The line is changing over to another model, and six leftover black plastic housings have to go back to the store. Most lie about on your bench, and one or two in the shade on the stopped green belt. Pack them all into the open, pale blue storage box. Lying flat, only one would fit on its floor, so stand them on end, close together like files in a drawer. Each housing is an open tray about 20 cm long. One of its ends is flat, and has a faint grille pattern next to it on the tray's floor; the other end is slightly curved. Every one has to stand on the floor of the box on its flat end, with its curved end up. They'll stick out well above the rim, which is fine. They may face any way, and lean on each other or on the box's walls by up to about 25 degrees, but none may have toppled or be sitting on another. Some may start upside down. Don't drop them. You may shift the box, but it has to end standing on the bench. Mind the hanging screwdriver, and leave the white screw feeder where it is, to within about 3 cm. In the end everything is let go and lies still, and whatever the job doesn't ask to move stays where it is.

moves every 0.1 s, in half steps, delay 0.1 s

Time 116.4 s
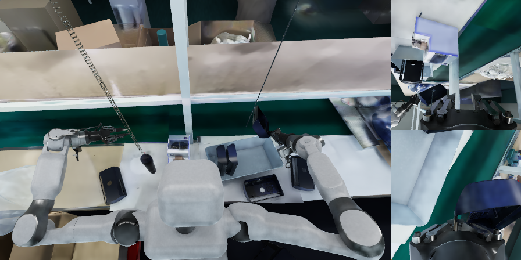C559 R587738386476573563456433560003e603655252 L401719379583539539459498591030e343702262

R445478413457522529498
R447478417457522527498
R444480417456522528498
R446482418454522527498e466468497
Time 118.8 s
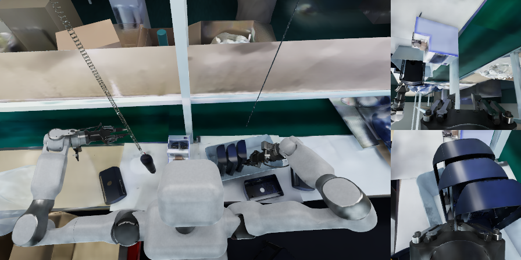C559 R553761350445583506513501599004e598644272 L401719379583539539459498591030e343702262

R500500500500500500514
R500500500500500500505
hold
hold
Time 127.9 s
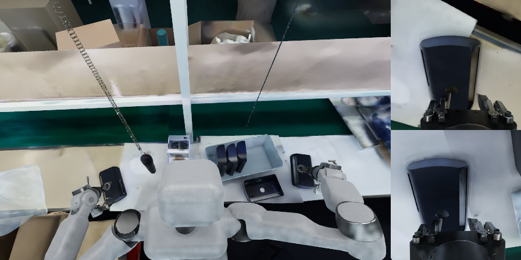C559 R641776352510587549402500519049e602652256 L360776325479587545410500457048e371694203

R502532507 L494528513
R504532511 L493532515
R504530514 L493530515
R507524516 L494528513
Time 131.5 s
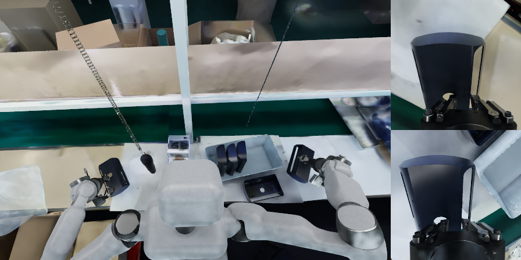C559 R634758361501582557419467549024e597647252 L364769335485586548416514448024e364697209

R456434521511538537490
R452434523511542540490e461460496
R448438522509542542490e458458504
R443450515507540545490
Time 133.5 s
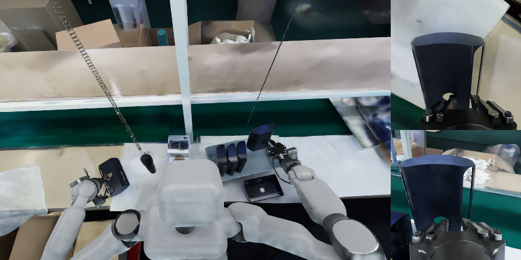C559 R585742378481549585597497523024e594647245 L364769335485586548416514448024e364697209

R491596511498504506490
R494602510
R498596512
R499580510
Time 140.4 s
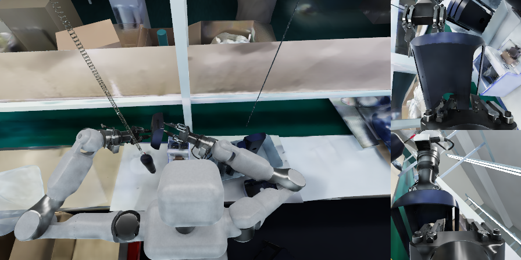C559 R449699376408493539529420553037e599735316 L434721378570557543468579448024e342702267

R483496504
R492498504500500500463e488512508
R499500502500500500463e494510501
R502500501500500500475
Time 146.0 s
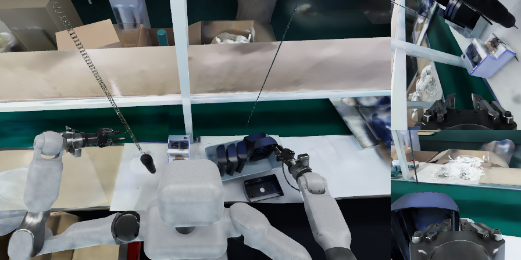C559 R593743370481549585597499523015e599673222 L402711369570557543469579447031e343702253

R492572509e526496540
R499552507
R498540506
R499520504
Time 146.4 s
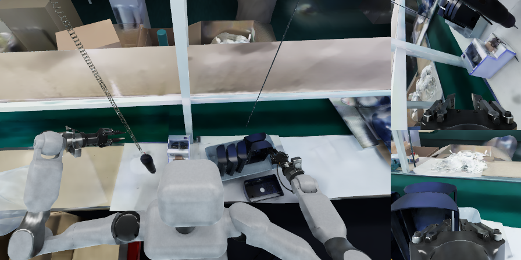C559 R592754372480549585597499523015e603674228 L402711369570557543469579447031e343702253

R499510502
R500506500
R500506497
R500506497
R500506497
R500504497
R498504499
R498504499
R498504499
R498504499500500500518
R498504499500500500518
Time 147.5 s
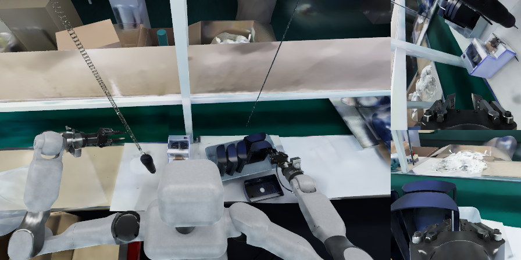C559 R592755373480549585597500523016e604674229 L402711369570557543469579447031e343702253

R498502499499500502516
R500496503500500500505
R500494503
R502496501
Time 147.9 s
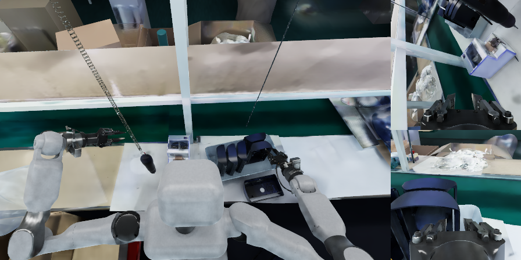C559 R592755372480550584597500523031e603674228 L402711369570557543469579447031e343702253

hold
R504494485
R507490470
R511488446498498499500
R509486432498496499500
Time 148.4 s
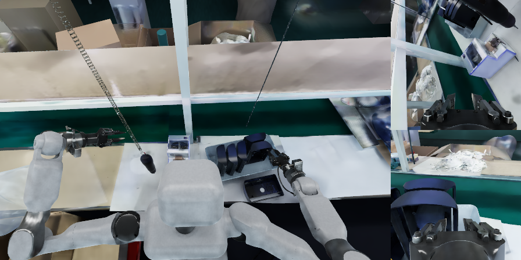C559 R594753367479550584597500524031e600671225 L402711369570557543469579447031e343702253

R502496429492484488490
R488510430487470478490
R478522432485458472492e476454506
R474532431482454469500e482452516
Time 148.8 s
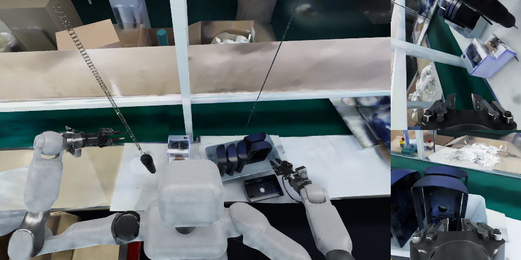C559 R591754352470559575589489543022e593664220 L402711369570557543469579447031e343702253

R466540428478450466500
R464540431480450468500
R464542428479450469500
R461542425479448469500
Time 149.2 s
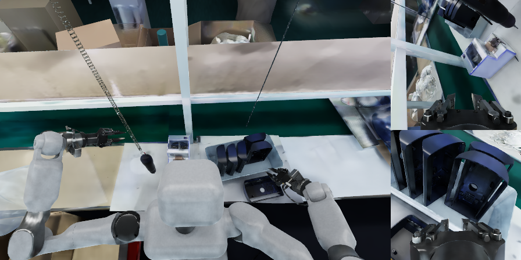C559 R584763338463577552564480574022e591657224 L402711369570557543469579447031e343702253

R466538422479446472500
R470538420478446474500
R475534424478448474500
R472530427479448475500
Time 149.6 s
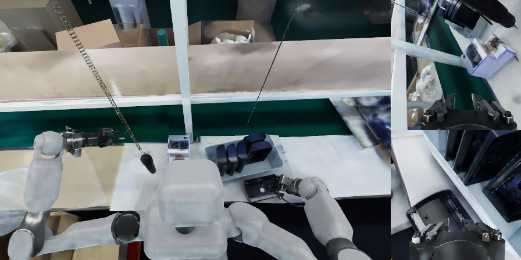C559 R579771322466591525527483595022e590652228 L402711369570557543469579447031e343702253

R473524436480450478500e500474531
R475518443481456479500e502476533
R479514454486462483500
R481512461487468487500
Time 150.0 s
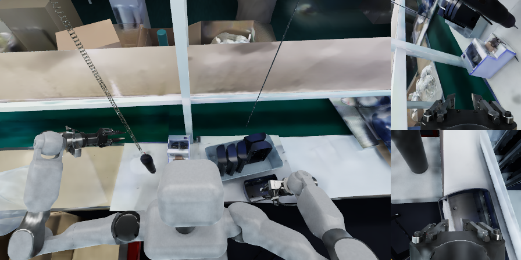C559 R576775311476597504494494600022e590649233 L402711369570557543469579447031e343702253

R485508472489474488500
R488506477492480491500
R492504488495490496500
R495502493
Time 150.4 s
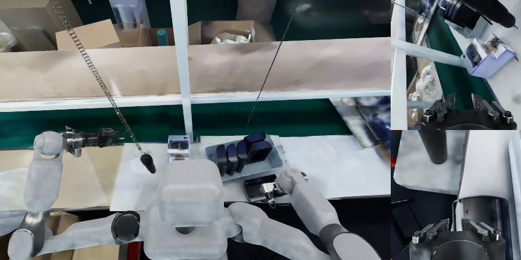C559 R574776307482598496480500598022e591648236 L402711369570557543469579447031e343702253

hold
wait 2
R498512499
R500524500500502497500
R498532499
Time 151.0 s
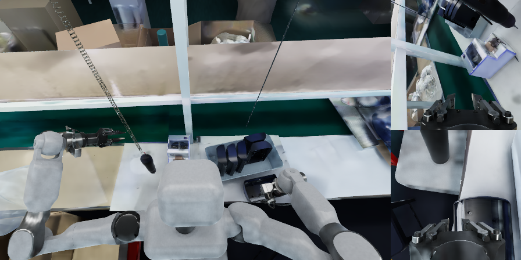C559 R574778307483599496480501598022e593648238 L402711369570557543469579447031e343702253

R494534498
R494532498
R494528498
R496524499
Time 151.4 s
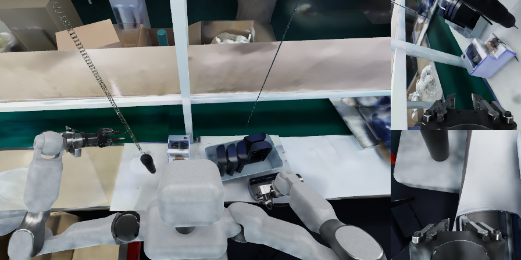C559 R574784306484599495480502598020e596650241 L402711369570557543469579447031e343702253

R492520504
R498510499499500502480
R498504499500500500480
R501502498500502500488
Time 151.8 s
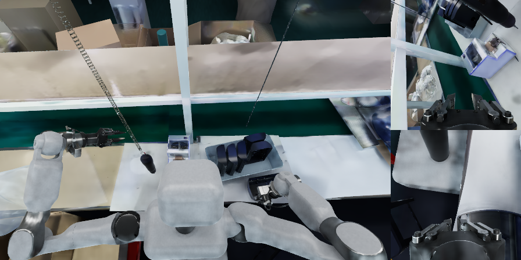C559 R573787307483598496480501598002e598652242 L402711369570557543469579447031e343702253

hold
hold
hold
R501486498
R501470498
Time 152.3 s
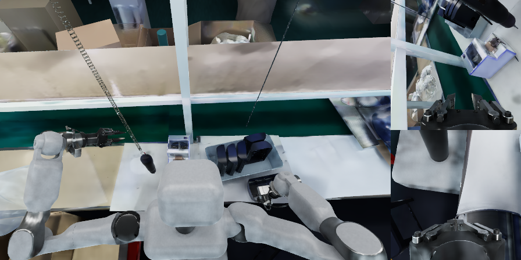C559 R573786306483598495481502598002e596651241 L402711369570557543469579447031e343702253

R504448501
R507436501498498499499
R534444494498500499499
R559456489500502500499
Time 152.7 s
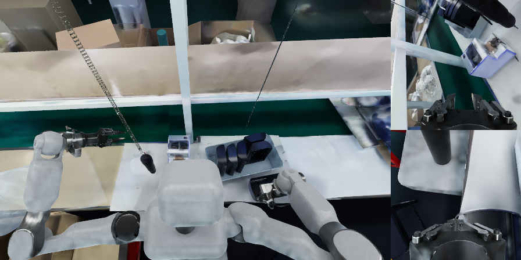C559 R575775305482598493480503598002e590647236 L402711369570557543469579447031e343702253

R559462495505508507499e465484471
R545464506511510512499e470492470
R526478509508508506499
R513492506
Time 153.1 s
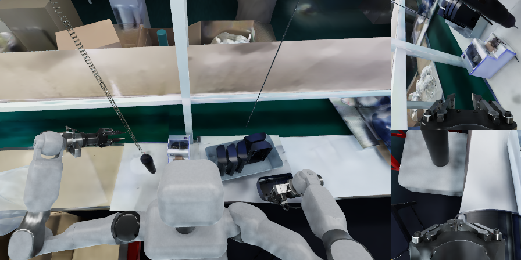C559 R584769304477597498485499599002e585645231 L402711369570557543469579447031e343702253

hold
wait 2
R495486509509506505499
R489476517517510511499
R487462525526518519499
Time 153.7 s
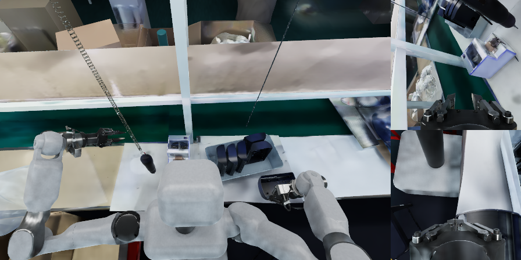C559 R582767305473596504489493599002e582646227 L402711369570557543469579447031e343702253

R482452531530524523499
R481440539537530528499e456548412
R474434544543532533499e457568402
R474428546547534537499
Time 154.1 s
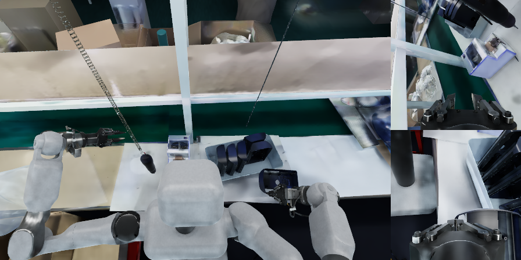C559 R577755313458584534512468594002e574653213 L402711369570557543469579447031e343702253

R477426549547534537499
R479428550546534538499e461600418
R479430550546532538499e466622419
R480428556544532544499
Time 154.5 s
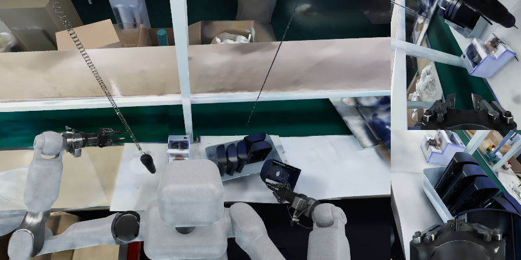C559 R573740323452555568544448573002e567669198 L402711369570557543469579447031e343702253

R483428558538532548499
R484432557532528552499e490590471
R482432556526526556499e495594475
R481434554524524559499
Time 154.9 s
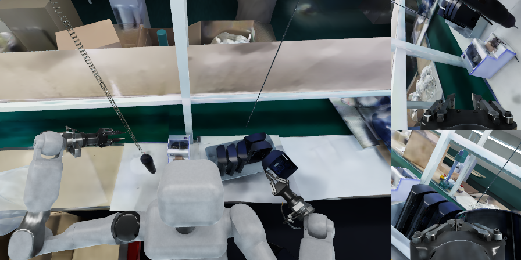C559 R571726335456519588576456548002e564685191 L402711369570557543469579447031e343702253

R481442551519522558499
R483460546515518554499
R481468541514516548499
R484490531512514541499
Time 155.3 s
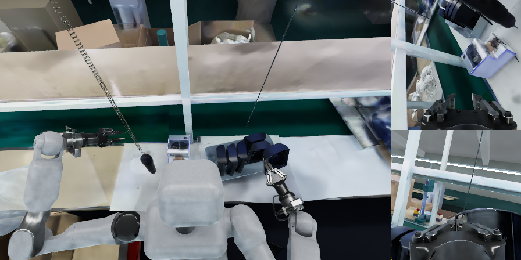C559 R570718344468494595594485530002e567695190 L402711369570557543469579447031e343702253

R484508526511510537499
R488548521506504521499
R489578519502500507499e530574517
R499592517e524582518
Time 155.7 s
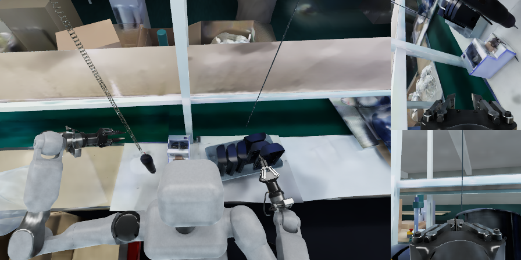C559 R567727348474485595596498527002e571705192 L402711369570557543469579447031e343702253

R500588518
R500576516
R500564513
R501544508e486560507
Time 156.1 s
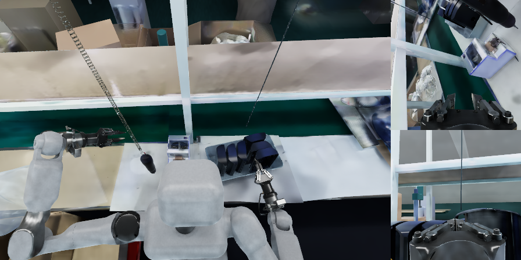C559 R567743351474485595597499526002e574718196 L402711369570557543469579447031e343702253

R499532507e476558501
R502512504
hold
hold
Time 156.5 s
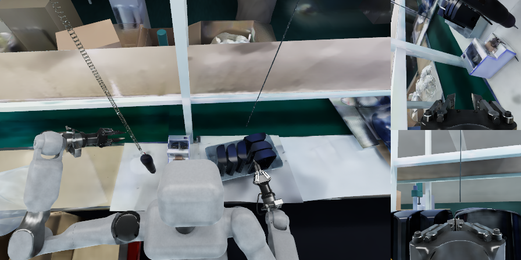C559 R567747352474485595597499526002e572725196 L402711369570557543469579447031e343702253

hold
R500500500
R500504500
R500504500500500500518e481522497
R500502500500500500518e477526496
R503500497501502498515
